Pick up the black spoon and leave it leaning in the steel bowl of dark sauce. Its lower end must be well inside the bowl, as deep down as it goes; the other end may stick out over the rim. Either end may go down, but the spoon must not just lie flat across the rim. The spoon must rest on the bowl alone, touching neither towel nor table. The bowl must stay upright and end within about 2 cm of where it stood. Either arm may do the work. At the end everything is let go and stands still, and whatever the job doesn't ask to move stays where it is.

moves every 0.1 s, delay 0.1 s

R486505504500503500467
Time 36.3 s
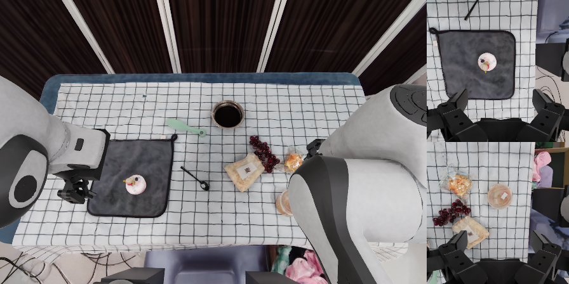C567 R555635280501600498498498400085e550549163 L429634285500600498496498400085e426550167

R473510508500506500467
R473510508500506500468
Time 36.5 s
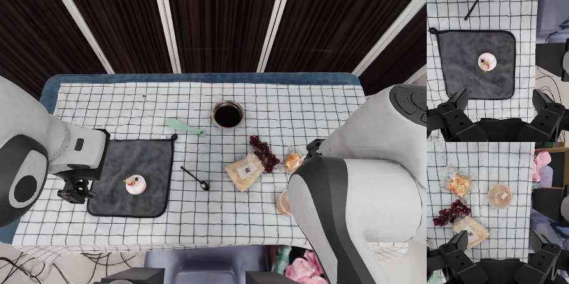C567 R555635280502600498497498400076e550549163 L429634285500600498496498400085e426550167

R465515510500506500483
R460520511499508501500
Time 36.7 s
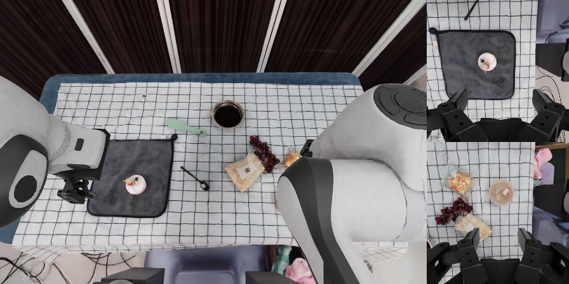C567 R551636281503600499494499400053e550549164 L429634285500600498496498400085e426550167

R456523513499509502500
R454526513499510502500
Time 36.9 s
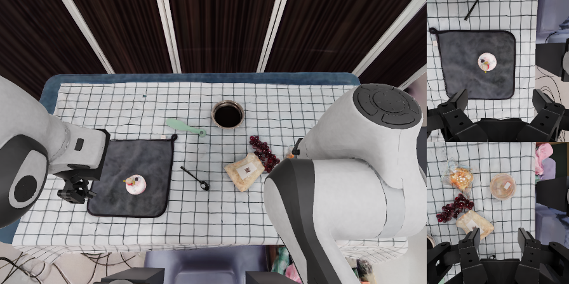C567 R546637283502600500491500400052e549548166 L429634285500600498496498400085e426550167

R453527514498510502500
R454526513498510501500
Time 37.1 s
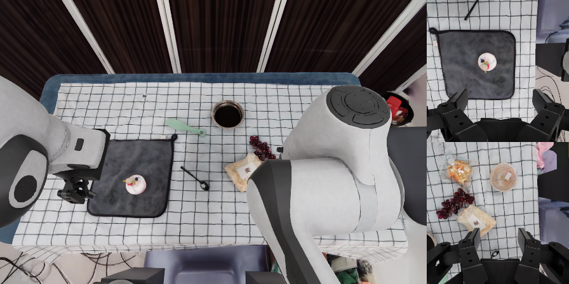C567 R539640285502600500486500401052e549547169 L429634285500600498496498400085e426550167

R454526514498510501500
R453526515498510502500
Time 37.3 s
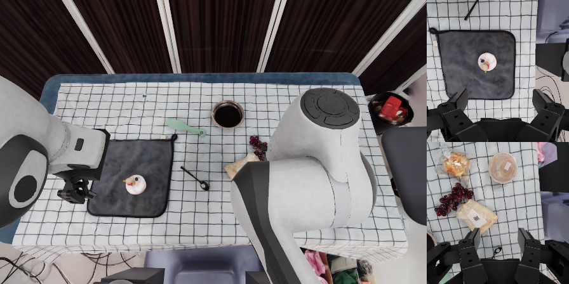C567 R533644286502600500482501402052e548546172 L429634285500600498496498400085e426550167

R453526515499510502500
R453528515498510502500
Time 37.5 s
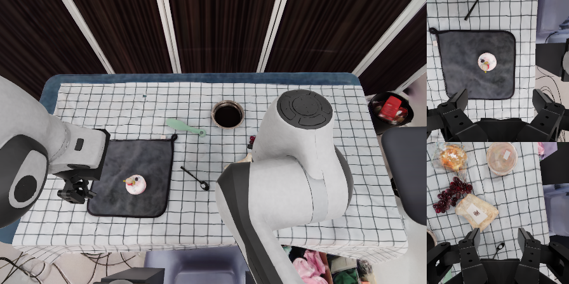C567 R527647288502600500477501403052e547544176 L429634285500600498496498400085e426550167

R453529515498511502500
R454530515498510502500
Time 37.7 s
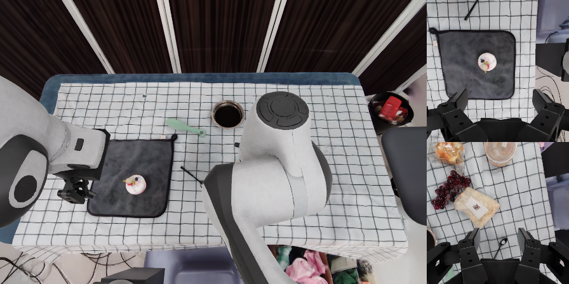C567 R521650290503600501472501404052e546543181 L429634285500600498496498400085e426550167

R455532514498510502500
R455533514498510503500
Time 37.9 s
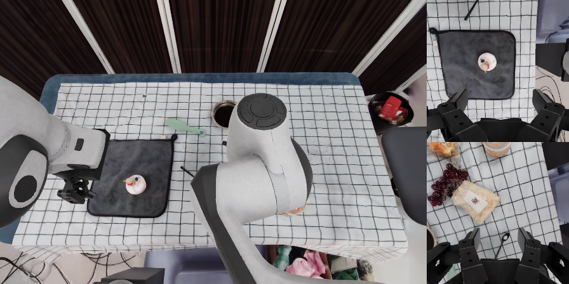C567 R515654292503600501468502405052e545542187 L429634285500600498496498400085e426550167

R456534513498510502500
R458536513498511502500
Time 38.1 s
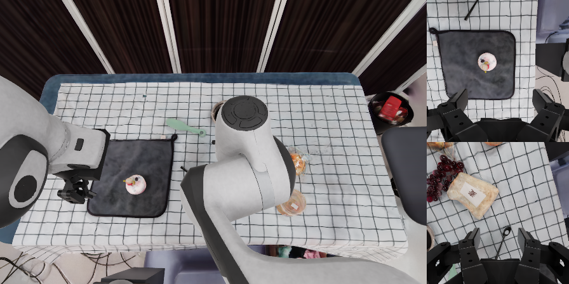C567 R510658293502600501463502407052e544542192 L429634285500600498496498400085e426550167

R460538513498511501500
R463538513498510501500
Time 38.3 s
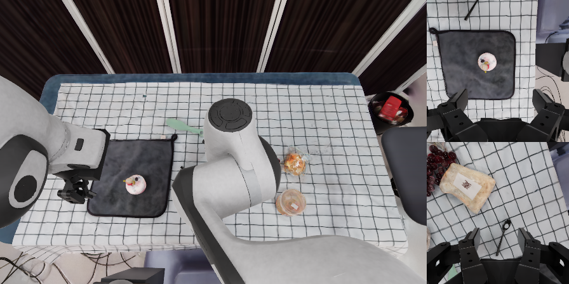C567 R504662295501600501458501409052e543542198 L429634285500600498496498400085e426550167

R465541514499509500500
R467543514499509500500
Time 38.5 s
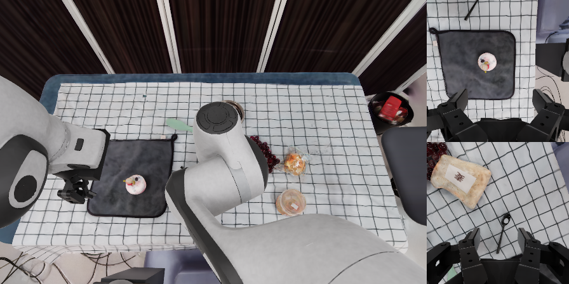C567 R499667296500600501453501412052e542542205 L429634285500600498496498400085e426550167

R468544513499509500500
R470547511498509501500
